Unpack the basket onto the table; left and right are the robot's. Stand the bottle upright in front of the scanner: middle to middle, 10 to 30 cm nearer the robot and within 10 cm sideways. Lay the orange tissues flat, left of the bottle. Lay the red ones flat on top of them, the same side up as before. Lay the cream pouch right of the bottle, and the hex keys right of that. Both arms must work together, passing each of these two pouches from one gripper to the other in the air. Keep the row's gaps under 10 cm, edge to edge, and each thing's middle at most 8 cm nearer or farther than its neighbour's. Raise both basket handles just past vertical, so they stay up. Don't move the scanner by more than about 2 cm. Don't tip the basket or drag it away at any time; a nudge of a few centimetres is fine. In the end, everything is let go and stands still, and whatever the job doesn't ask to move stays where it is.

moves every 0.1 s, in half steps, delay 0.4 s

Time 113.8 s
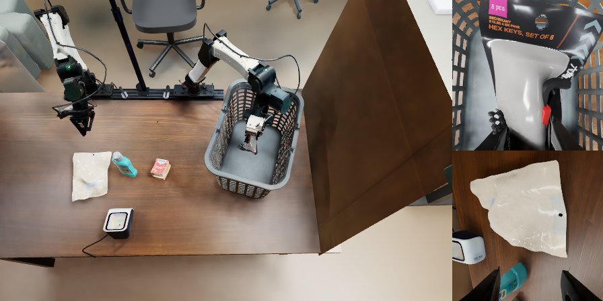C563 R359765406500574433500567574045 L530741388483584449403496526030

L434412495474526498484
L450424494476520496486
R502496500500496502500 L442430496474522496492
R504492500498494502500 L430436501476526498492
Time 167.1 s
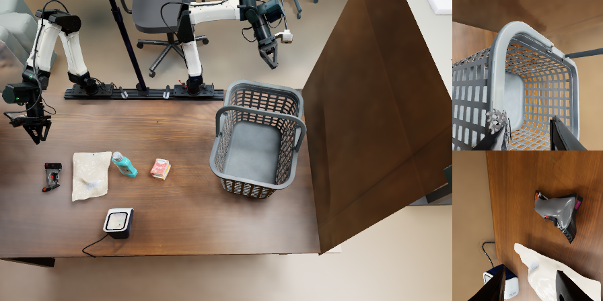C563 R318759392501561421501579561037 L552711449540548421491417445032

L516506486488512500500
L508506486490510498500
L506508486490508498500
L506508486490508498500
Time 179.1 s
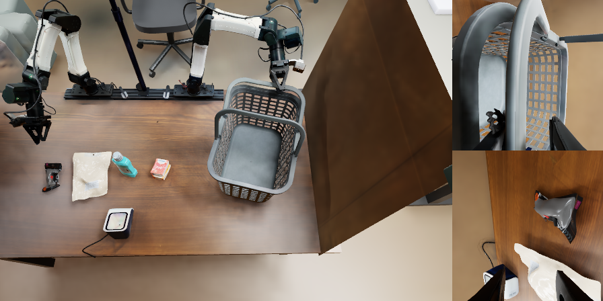C563 R318759392501561421501579561037 L558721429513540409492409459032

L498476492504496496500
L496462486510490492500
L496446486518486486500
L494434484522482482500
L496426484522482478500
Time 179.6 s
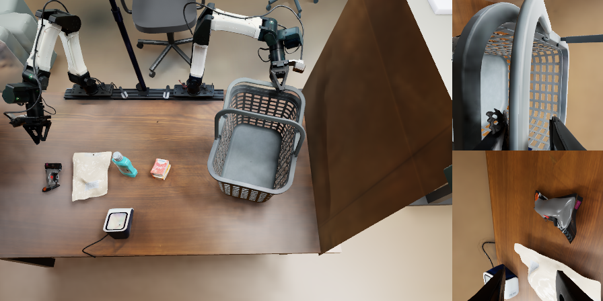C563 R318759392501561421501579561037 L558722429513541410493410458032

L494430480520482480500
L494434482520480482500
L494440482520480484500
L496440482520480484500
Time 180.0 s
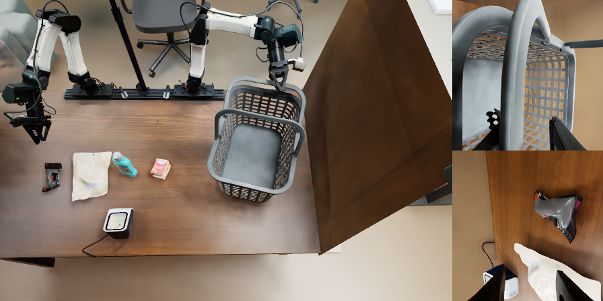C563 R318759392501561421501579561037 L558718426520549415491414449032

L496438480518482482500
L496438476516482482500
L494438470514482482500
L494436466510482482500
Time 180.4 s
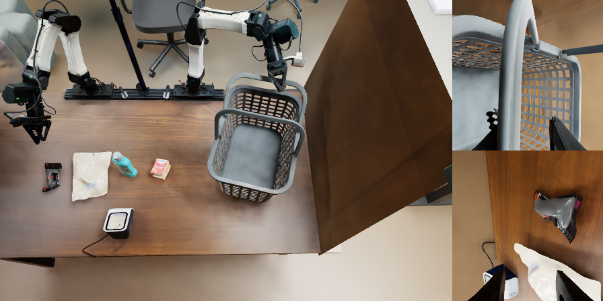C563 R318759392501561421501579561037 L557712422529555422489421440032

L496440458506480484500
L496446454504480486500
L498456448500478488500
L502462444500478488500
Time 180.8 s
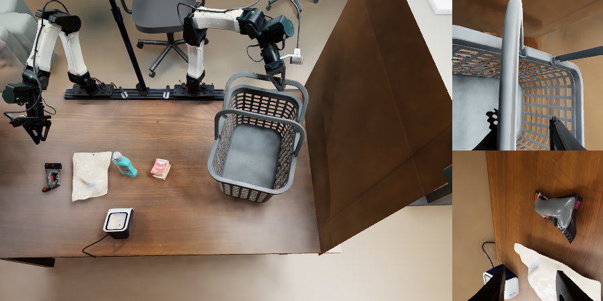C563 R318759392501561421501579561037 L554703415539559430486428432032

L504468442498478488500
L504472442498478488500
L506480448500478488500
L508482454502478488500
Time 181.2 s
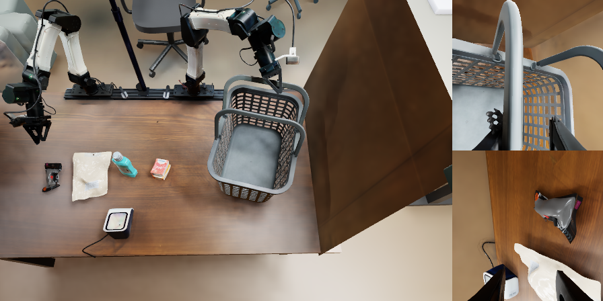C563 R318759392501561421501579561037 L551696406548557433484431429032

L510486460504480488500
L510488464506482488500
L510490466506482486500
L510492468506484486500
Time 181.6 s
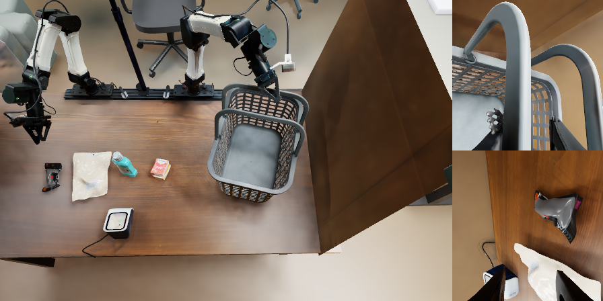C563 R318759392501561421501579561037 L548693396553554435484431429032

L510492476506484488500
L512492480506486488500
L512492486504490492500
L510494490502494494500
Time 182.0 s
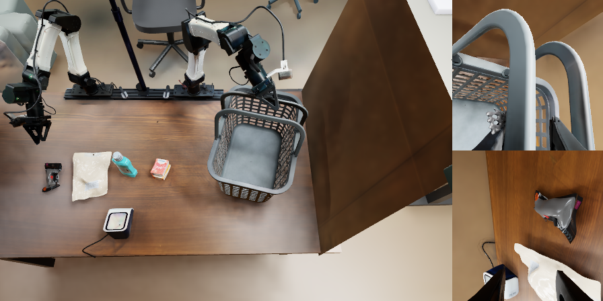C563 R318759392501561421501579561037 L546693388560553440484435426032

L508496494500496496519
L508496494500496498519
L506498494500498498510
L506498494
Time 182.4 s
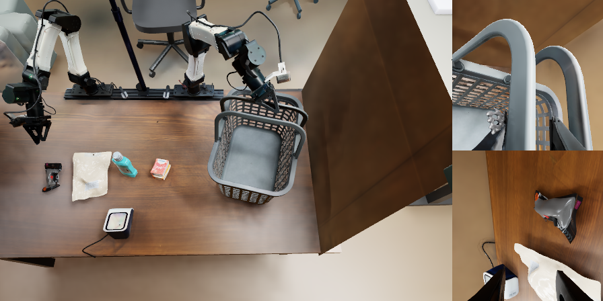C563 R318759392501561421501579561037 L546693385565552445485438423032

L506500496
L504500496
L496496504
L488492512
